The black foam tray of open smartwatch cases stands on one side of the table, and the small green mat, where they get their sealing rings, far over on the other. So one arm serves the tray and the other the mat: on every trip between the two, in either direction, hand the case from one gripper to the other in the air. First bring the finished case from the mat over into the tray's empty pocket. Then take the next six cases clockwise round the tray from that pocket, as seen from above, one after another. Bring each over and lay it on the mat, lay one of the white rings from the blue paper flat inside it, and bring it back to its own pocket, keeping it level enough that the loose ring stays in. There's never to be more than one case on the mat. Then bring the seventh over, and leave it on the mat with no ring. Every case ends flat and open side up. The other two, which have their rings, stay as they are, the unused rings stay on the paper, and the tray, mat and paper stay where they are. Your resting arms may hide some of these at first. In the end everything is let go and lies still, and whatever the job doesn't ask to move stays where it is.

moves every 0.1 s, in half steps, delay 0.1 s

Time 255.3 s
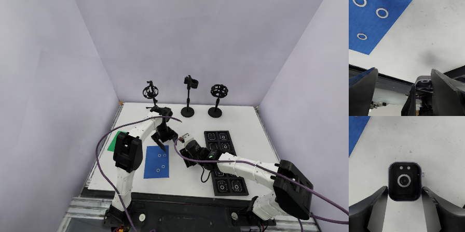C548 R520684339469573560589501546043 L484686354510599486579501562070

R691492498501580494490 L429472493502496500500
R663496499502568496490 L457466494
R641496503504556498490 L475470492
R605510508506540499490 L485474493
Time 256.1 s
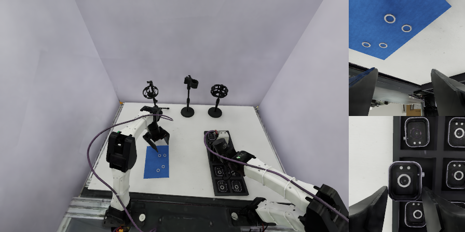C548 R554685342499572569600501500043 L476685354510599486577501563070

R518528504504502498490 L491484495
R516526500 L492494497
R516526496 L496502496
R516526494500500496490 L498506496
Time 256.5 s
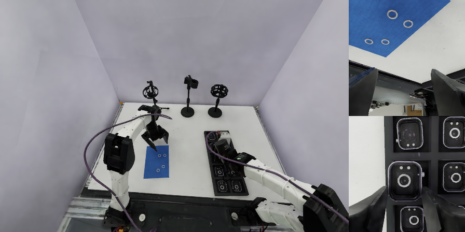C548 R556687343500571570600502499043 L475682353511599488578499563070

R513524493497500494490 L500506498
R509520493 L500504500
R509518493
R509514493
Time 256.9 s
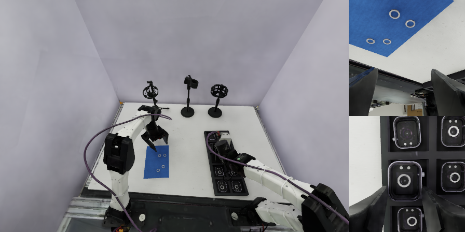C548 R556689343501572569600501498043 L475682353510599487578500563070

R507514493
R508514495
R508514495
R508512495
R506508497
R504502500
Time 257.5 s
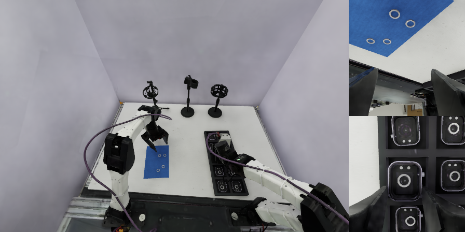C548 R557690342501573569600500499043 L475682353510599487578500563070

hold
hold
hold
hold
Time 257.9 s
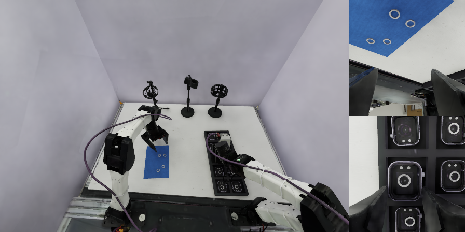C548 R557690342501572569600500499043 L475682353510599487578500563070

hold
hold
hold
hold
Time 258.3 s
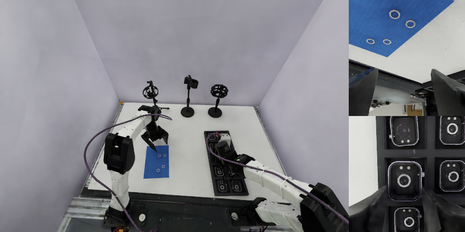C548 R557690342502572569600499499043 L475682353510599487578500563070

hold
hold
R497508506504498504490
R493516515507498505490
R499526508504498502490
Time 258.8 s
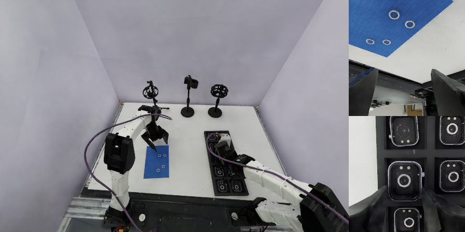C548 R558692342501572570600499499043 L475682353510599487578500563070

R502526502498500500490
R500516502
R500508502
R498502504
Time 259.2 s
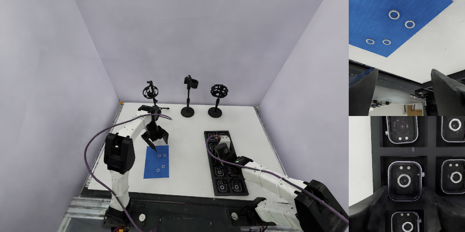C548 R558695342502572569600498499043 L475682353510599487578500563070

R498502504
R496510504502500502490
R495520507
R496528504
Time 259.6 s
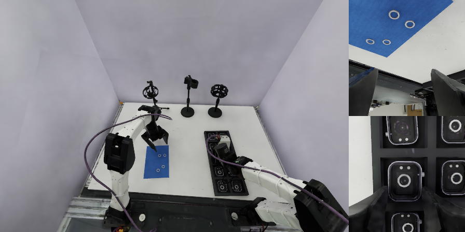C548 R558696342502572570600499498043 L475682353510599487578500563070

R496526502
R496516504
R496508504502498502490
R496502504
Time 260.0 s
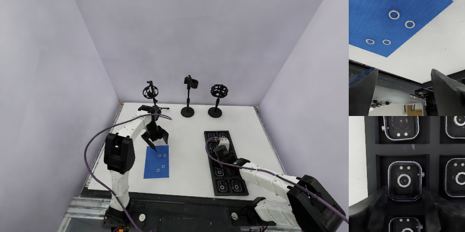C548 R558700342502572569600499499043 L475682353510599487578500563070

R496500504
hold
hold
hold
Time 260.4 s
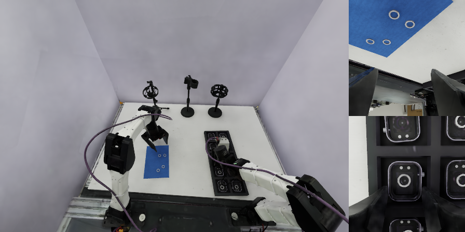C548 R558700342502572570600499499043 L475682353510599487578500563070

R496492504500500502514
R495484507502500504506
R495484507502500504505
R493484507
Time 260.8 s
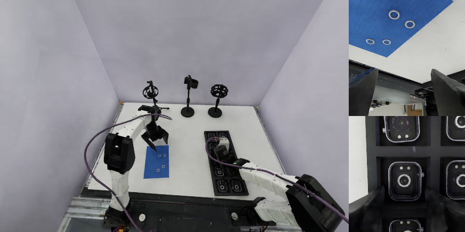C548 R558700342502572570600498499049 L475682353510599487578500563070

R493484507
R493484507
R496478502500500502500
R498472496498500500500
R500458496
R499448494
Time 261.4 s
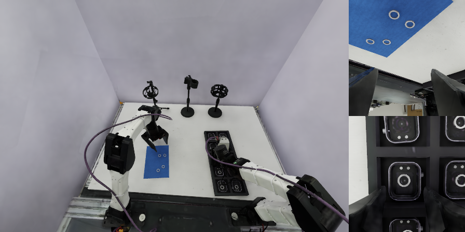C548 R558698342502572569600498499048 L475682353510599487578500563070

R496438500500500502500
R494434505502500504500
R483450530502496504480
R475466551502494504480
